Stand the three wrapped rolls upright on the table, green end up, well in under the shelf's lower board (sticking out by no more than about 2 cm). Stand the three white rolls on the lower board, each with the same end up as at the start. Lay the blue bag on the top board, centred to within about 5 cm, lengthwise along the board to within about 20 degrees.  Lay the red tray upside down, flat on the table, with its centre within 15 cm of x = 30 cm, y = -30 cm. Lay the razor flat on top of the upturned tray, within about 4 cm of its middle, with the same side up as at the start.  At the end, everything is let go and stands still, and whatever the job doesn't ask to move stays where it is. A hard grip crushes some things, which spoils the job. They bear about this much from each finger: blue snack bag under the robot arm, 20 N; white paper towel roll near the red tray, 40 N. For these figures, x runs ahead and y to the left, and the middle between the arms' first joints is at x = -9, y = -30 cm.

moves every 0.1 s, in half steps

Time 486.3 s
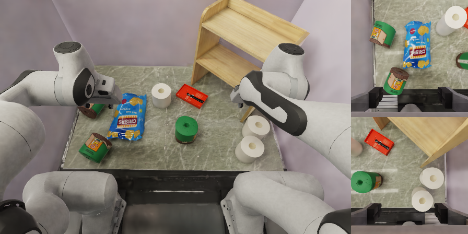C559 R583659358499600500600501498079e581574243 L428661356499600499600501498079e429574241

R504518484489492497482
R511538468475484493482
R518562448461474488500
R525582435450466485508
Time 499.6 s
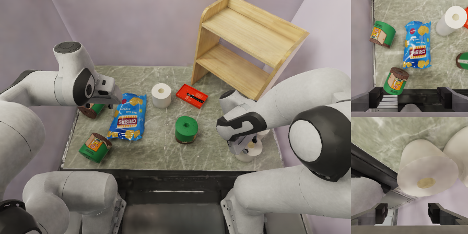C559 R592703330550572452570499571060e579567285 L428661356499600499600501498078e429574241

R493562504492502498500
R498536508495502499500
R500518512
R500510512
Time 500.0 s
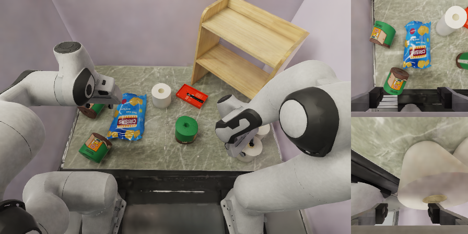C559 R592709329550571450571500571060e578569294 L428661356499600499600501498078e429574241

R499506510
R501508509
R500510507
R501514506
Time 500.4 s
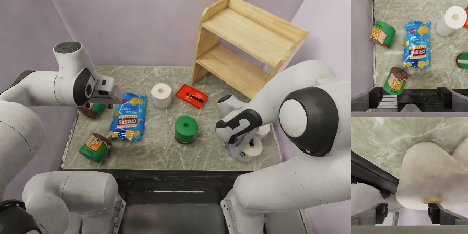C559 R592709330550571450571500571060e578569295 L428661356499600499600501498078e429574241

R500518504
R502524503
R504528502
R504532502
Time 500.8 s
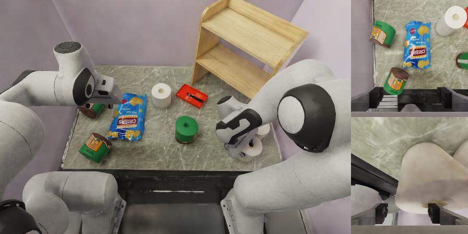C559 R592711330550571451571500571060e578570297 L428661356499600499600501498078e429574241

R503532501
R502526503
R500518504
R501512506
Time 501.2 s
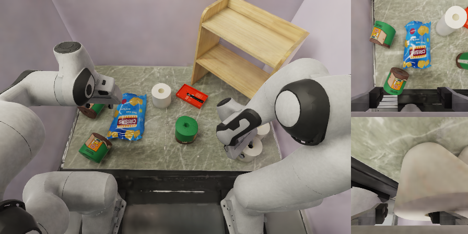C559 R592714329550571450571500571060e579571300 L428661356499600499600501498078e429574241

R501508506
R502508508
R502508508
R500508507
R500506504
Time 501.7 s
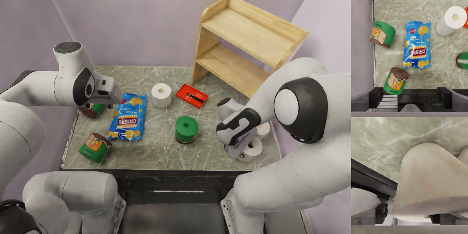C559 R593714329550571450571500570060e579571301 L428661356499600499600501498078e429574241

R500504504
hold
hold
hold
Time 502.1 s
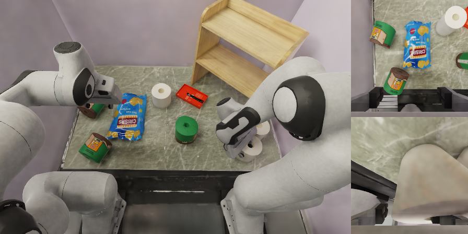C559 R593715330550571450571500570060e579572303 L428661356499600499600501498078e429574241

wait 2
R499498498500500500495
R499498498500500500495
R499498498500500500492
R499498498498500501492
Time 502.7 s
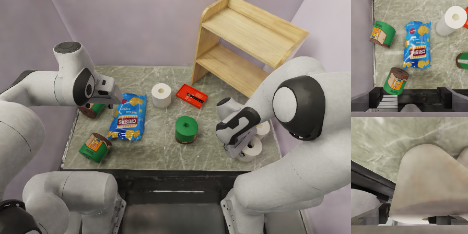C559 R593715330550571450571500570046e579572303 L428661356499600499600501498078e429574241

R499498498500500500492
R499498498498500501492
R499498498498500501495
R499498498498500501492
